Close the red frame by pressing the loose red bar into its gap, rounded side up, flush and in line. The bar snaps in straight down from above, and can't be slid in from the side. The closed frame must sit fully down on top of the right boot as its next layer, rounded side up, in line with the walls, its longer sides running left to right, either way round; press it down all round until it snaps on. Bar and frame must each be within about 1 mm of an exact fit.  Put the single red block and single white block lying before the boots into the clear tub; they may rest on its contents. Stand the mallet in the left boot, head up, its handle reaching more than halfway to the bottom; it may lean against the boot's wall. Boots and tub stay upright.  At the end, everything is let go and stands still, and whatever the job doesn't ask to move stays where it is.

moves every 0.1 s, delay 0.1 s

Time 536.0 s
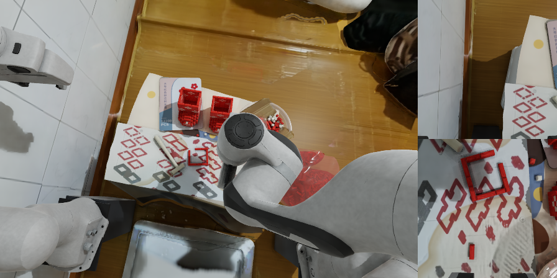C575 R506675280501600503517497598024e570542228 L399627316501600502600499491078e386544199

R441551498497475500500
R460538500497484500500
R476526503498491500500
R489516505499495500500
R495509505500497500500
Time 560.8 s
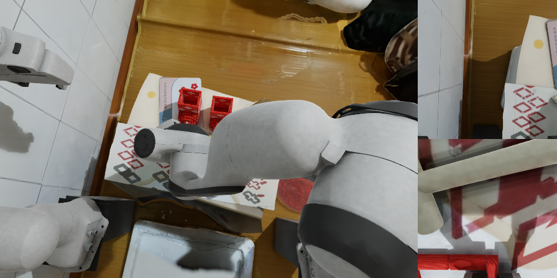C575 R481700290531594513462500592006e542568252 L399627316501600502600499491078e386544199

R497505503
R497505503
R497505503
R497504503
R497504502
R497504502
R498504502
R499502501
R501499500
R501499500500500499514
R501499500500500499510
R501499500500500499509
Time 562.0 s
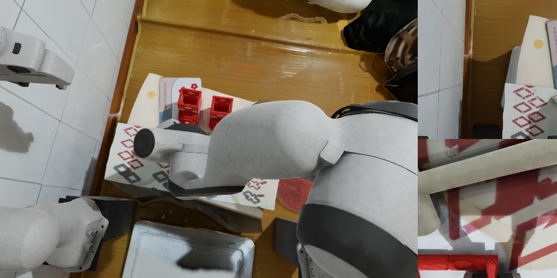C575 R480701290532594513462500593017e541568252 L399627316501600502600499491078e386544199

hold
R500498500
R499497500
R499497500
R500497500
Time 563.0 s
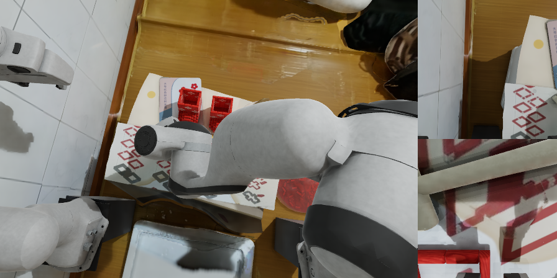C575 R480697291522597510462499593015e546565252 L399627316501600502600499491078e386544199

R540477484488499525540
R533482485492499517540
R522487485495499510526
R512490486497499505514
R505492486498499503500
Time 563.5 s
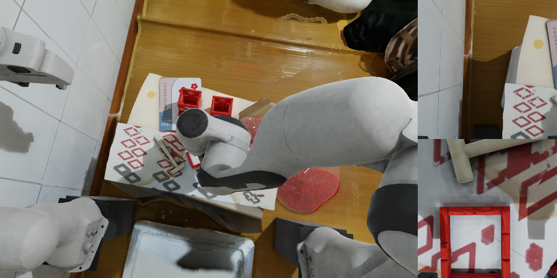C575 R489693289503600501463500593075e557558254 L399627316501600502600499491078e386544199

R503492489499499503500
R504493491499499503500
R506494494
R506495497
R504497499
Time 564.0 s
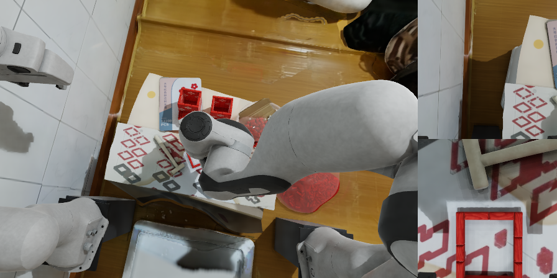C575 R490692287500600500462500592075e559556252 L399627316501600502600499491078e386544199

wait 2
R498502500
R498502500
R498502501
R498502501
R498502501
R498502501
R498502501
R498502501
R498502501
R498502501
R498502501
R498502501
R498501501
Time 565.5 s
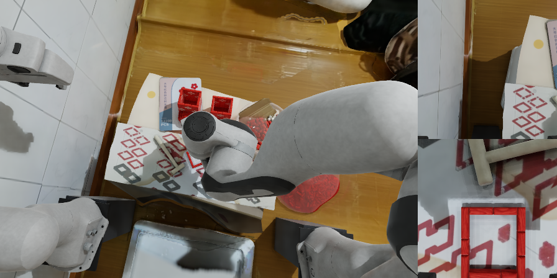C575 R490691286500600500462500592075e560555252 L399627316501600502600499491078e386544199

R498501501
hold
hold
hold
hold
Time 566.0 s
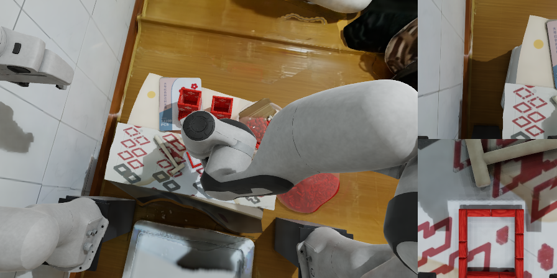C575 R489692286500600500462500592075e559556252 L399627316501600502600499491078e386544199

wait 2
R496506499
R492512498
R491514497500499499500
R491517498
R493517500
R495513502
R497512503
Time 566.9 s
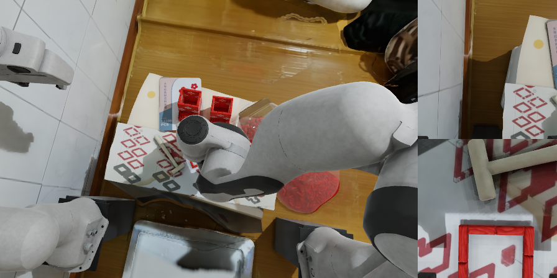C575 R486696285500600498460502592075e556559254 L399627316501600502600499491078e386544199

R499511504
R499509504
R500509503
R500510503
R500509503
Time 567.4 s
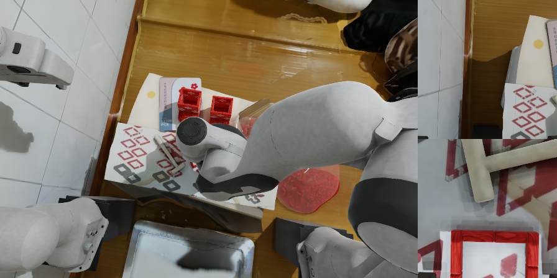C575 R486700285501600498460502592075e554561256 L399627316501600502600499491078e386544199

R500507503
R499504503
R499502503
R500501503
R500501502
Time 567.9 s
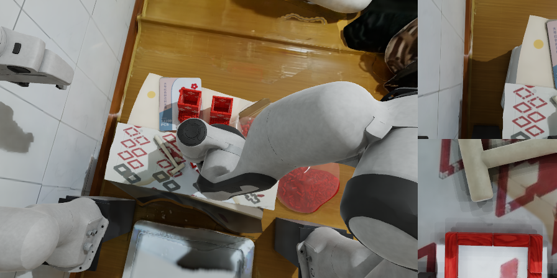C575 R486701285501600499461501592075e553563257 L399627316501600502600499491078e386544199

hold
hold
hold
hold
hold
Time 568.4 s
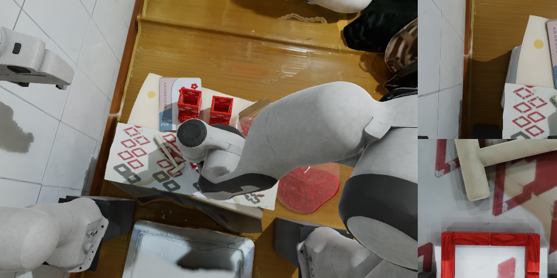C575 R486702286501600500461500592075e553563257 L399627316501600502600499491078e386544199

R500500500500500500478
R500500500500500500478
R500500500500500500490
R500500500500500500493
R500500500500500500493
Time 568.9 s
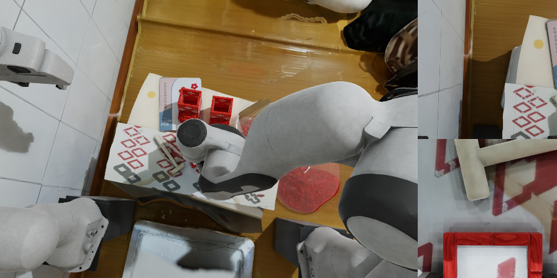C575 R486701286500600500461500592061e554562256 L399627316501600502600499491078e386544199

R500499500500500500493
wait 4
R501486501
R502473502
R508454509500504500490
R516438515499508500490
R525427520499510499490
R533424521499510498490
R539428521499512497490
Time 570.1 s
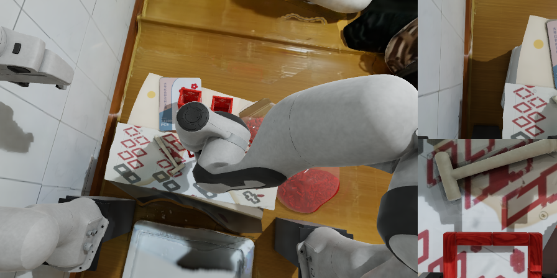C575 R487684295498600501471498596061e561555251 L399627316501600502600499491078e386544199

R542435521498513497490
R547454528498517498490
R551472534498520498490
R554493539497522499490
R553508542496524499490
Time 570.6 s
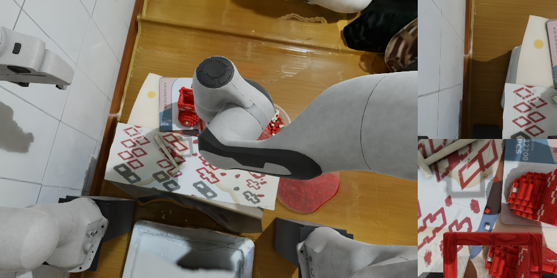C575 R501667310499600503494497600061e570547244 L399627316501600502600499491078e386544199

R546515539496522499490
R536518536496520500490
R519514522497514500490
R506509511497508501490
R498504502498504501490
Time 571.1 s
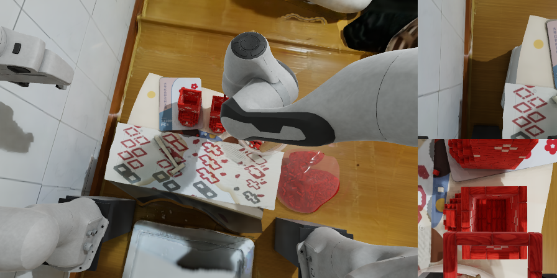C575 R516672323501600501516499599061e573549249 L399627316501600502600499491078e386544199

R497501498
R497499497
R498499497
R498499497
R498499497
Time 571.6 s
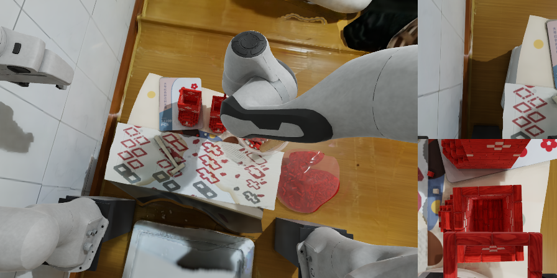C575 R515672323500600501518499598061e573550250 L399627316501600502600499491078e386544199

R499499498
hold
hold
hold
hold
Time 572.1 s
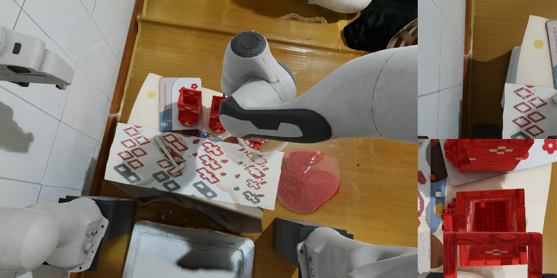C575 R515672323500600500519500598061e573550250 L399627316501600502600499491078e386544199

hold
hold
hold
hold
hold
hold
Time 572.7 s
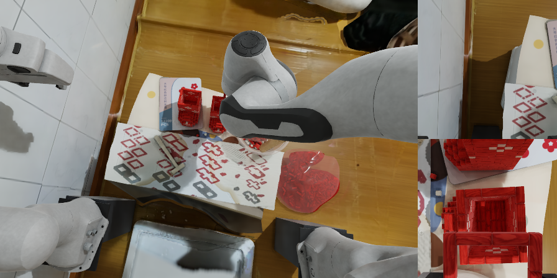C575 R515672323500600500518500598061e573550250 L399627316501600502600499491078e386544199

R492502501500498500490
R483505503500496500490
R476508505500495500490
R471512506500495499490
R477512506500496499490
R485511506
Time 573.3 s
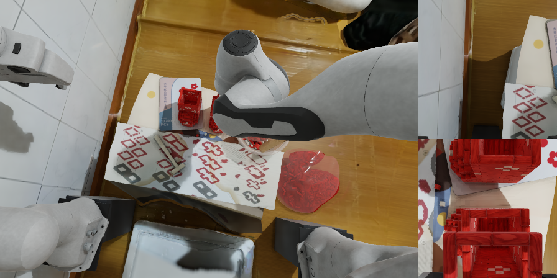C575 R508673323499600499514501599061e571551252 L399627316501600502600499491078e386544199

R493508505
R498506505
R499505504
R500504503
R500504503
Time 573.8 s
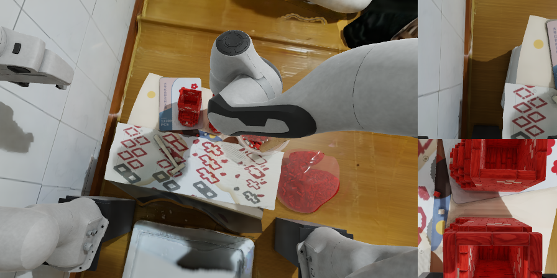C575 R506674324499600499512501599061e570553254 L399627316501600502600499491078e386544199

R500503502
R500502501
hold
hold
hold
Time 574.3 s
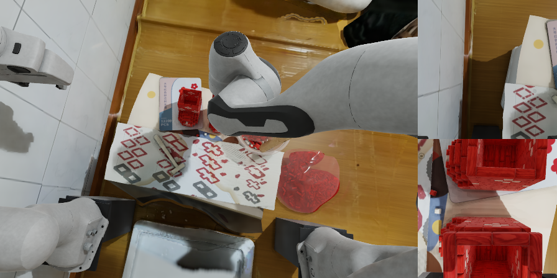C575 R506675324500600499513501599061e570554255 L399627316501600502600499491078e386544199

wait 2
R500502500
R500504500
R500506500
R500508500
R499509500
R498509501
